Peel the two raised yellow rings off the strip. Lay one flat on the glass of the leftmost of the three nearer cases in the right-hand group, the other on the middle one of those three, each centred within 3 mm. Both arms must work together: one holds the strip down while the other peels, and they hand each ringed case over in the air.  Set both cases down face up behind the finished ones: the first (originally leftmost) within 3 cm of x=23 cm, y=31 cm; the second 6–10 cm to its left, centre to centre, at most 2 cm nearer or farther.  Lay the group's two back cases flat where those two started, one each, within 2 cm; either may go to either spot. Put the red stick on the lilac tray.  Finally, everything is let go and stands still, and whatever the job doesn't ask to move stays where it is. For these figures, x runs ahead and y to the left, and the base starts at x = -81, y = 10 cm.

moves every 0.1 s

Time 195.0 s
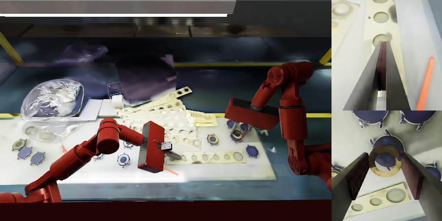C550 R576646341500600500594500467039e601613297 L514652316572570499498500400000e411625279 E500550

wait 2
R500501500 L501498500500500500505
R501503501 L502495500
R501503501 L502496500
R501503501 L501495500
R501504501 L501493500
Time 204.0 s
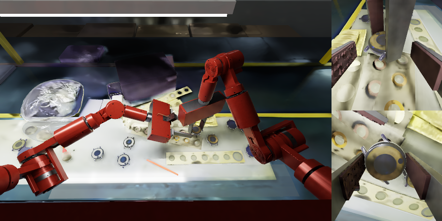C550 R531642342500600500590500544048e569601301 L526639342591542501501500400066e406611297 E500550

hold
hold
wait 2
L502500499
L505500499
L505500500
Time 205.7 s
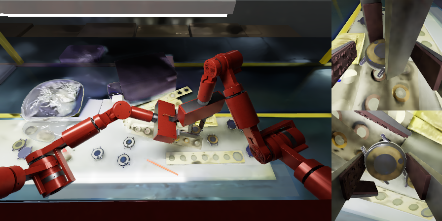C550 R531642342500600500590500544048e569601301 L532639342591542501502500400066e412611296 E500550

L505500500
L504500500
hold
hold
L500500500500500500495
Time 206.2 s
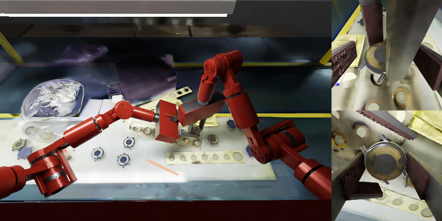C550 R531642342500600500590500544048e569601301 L533639342591542501502500400064e413611296 E500550

L500500500500500500495
L500500500500500500490
L500500500500500500490
L500499500500500500490
L500500500500500500490
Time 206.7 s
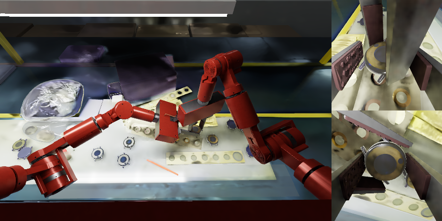C550 R531642343500600500590500544048e569601301 L533639342591542502502500400049e413611296 E500550

L500500500500500500490
L500499500500500500490
L500500499500500500490
L500500500500500500495
L500500500500500500495
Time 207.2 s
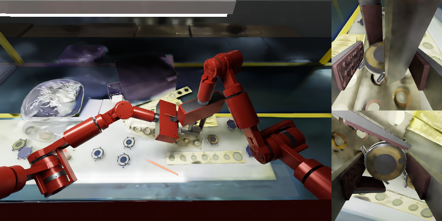C550 R531642343500600500590500544048e569601301 L533639342591542502502500400047e413611296 E500550

L500500500500500500495
L500500500500500500505
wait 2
R500499500500500500514
hold
R499500500500500500496
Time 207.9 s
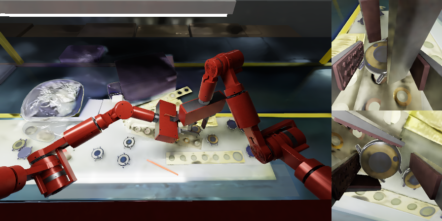C550 R532642343501600500590499543058e570601302 L533640342591542502502500400047e413611296 E500550

R499500500500500501490
hold
hold
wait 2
R500491500
R500482500
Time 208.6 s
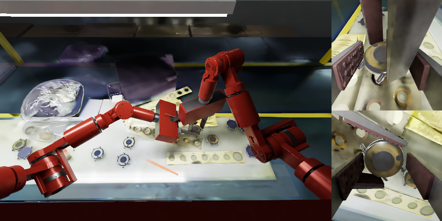C550 R532640343500600500590500544052e569600302 L533639342591542502502500400047e413611296 E500550

R500479500
R500479500
R500489501
R500497501
R500499500
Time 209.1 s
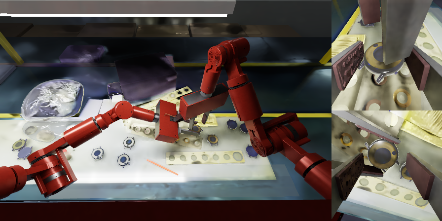C550 R532633343500600501590500544052e569597304 L533639342591542502502500400047e413611296 E500550

hold
L498499502e499500500
L491500507e497500500
L481501513500499501500e494501499
L472501519500498502500e492502498
L464502523500498503500e491502498
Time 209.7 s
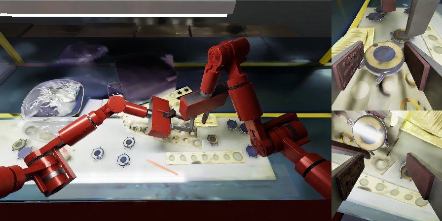C550 R532633343500600501590500544052e569597304 L524640348590544503503500400047e410612296 E500550

L456503524499498503500e489503498
L448502525499498502500e487503497
L441502524500498502500e486504496
L436502521499498502500e485504495
L432502516e485503495
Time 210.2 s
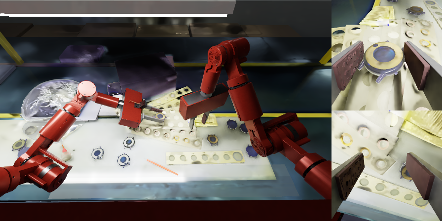C550 R532633343500600501590500544052e569597304 L492641360588547505506499400047e403613294 E500550

L430501511499498501500e485504494
L429500506e485504493
L430500500e486503494
L433499494500499499500e487503493
L437498490500499498500e488503493
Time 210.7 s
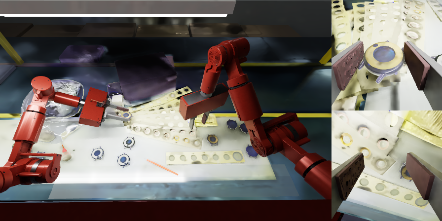C550 R532633343500600501590500544052e569597304 L454641360588547507508499400047e396615290 E500550

L443498486500500497500e490502494
L449497484500499497500e491502495
L456497483501499498500e492502494
L463497484501500498500e493501496
L471498486501500498500e494500497
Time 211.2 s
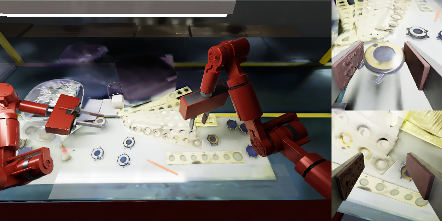C550 R532633343500600501590500544052e569597304 L430639351590543508509500400047e392616287 E500550

L480498489e496501497
L490499494e498500499
L496500498e499500500
hold
hold
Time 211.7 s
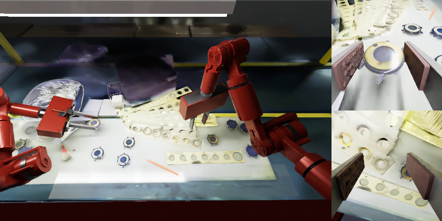C550 R532633343500600501590500544052e569597304 L426639349590543508509501400047e391616287 E500550

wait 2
R500501500500499500500e500500500
R502502500500496500500e502501500
R505503499500492500500e504503500
R507505499500488500500e506505499
R509507499500485500500e508506499
R510508499500482500500e510508498
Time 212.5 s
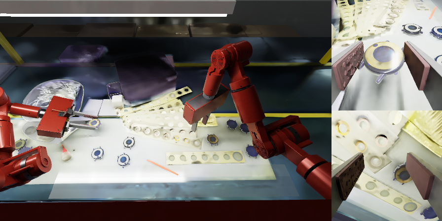C550 R535635343499600500578500563052e572599304 L426639349590543508509501400047e391616287 E500550

R511508498500480500500e511509498
R513509497500478500500e512510497
R514510497500477500500e513511496
R514511496500477500500e514511496
R514510495500476500500e514511495
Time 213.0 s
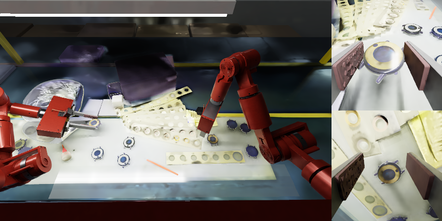C550 R542640341499600501543500590052e578604302 L426639349590543508509501400047e391616287 E500550

R514510495500476500500e514510495
R513510495500478500500e513510495
R513510495500479499500e512509495
R512509495500481499500e511508495
R510507495500484500500e510507495
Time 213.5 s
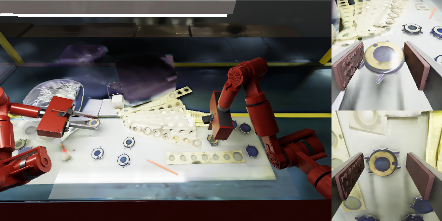C550 R548645338500600501504499600052e584609300 L426639349590543508509501400047e391616287 E500550

R508506495500487500500e508506496
R506504497500490500500e506504497
R503502498500494500500e503502499
Re501500500
hold
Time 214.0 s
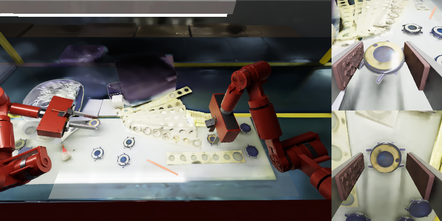C550 R550647337500600501491499600052e587611299 L426639349590543508509501400047e391616287 E500550

hold
hold
hold
R500502500500500500514 L500504500
R500503500500500500514 L500508500500500499500
R501502500 L500510500
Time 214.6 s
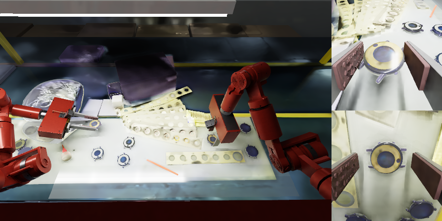C550 R551647337500600501491499600066e587611298 L426641349590542508509501400047e390617286 E500550

R501501500 L500508501
R500502500 L500507501
R500502500 L499507500
R501501500 L499506500
R501501500 L500505500
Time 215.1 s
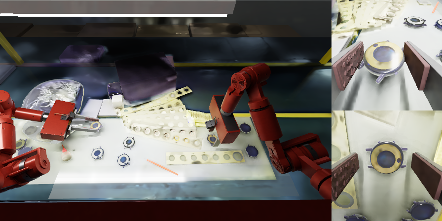C550 R551648337500600500491500600066e587612298 L425645349591541509509501400047e390617286 E500550

R500502501 L500505500
L500505500
L500503500
R500502500 L500503500
R501503500 L500504500
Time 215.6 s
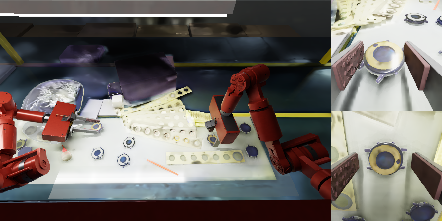C550 R551649337500600501491499600066e587612298 L425647349591541509509501400047e389617285 E500550

R501503500 L500504500
R501503500e495503496 L500504500
R501503500e495503496 L500505500
R500503500 L500504500
R500503500 L500504500
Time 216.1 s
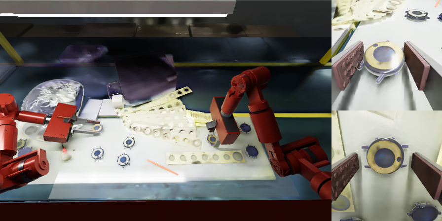C550 R552651337500600501492499600066e587613296 L425649349591541509509501400047e389617285 E500550

R501503500 L500504500
R501503500 L500504500
hold
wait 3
R499501500
R499503500
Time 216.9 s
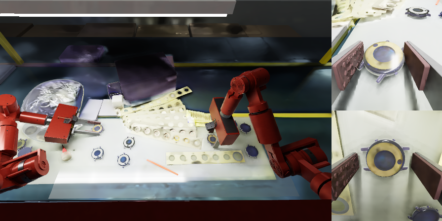C550 R552652337500600501491499600066e587614296 L425651349591541509509501400047e389617285 E500550

R499503500
R499503500
hold
hold
R500500500500500499495 L500499500500500499519
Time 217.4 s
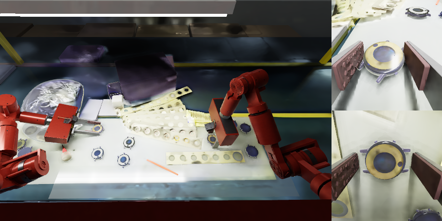C550 R552653337500600501491499600064e587614295 L425651349591541509509501400053e389617285 E500550

R500500500500500499495 L500499500500500499519
R500500500500500500490 L500500500500500500507
R500500500500500500490
R500500500499500500490
R500500500500500500490
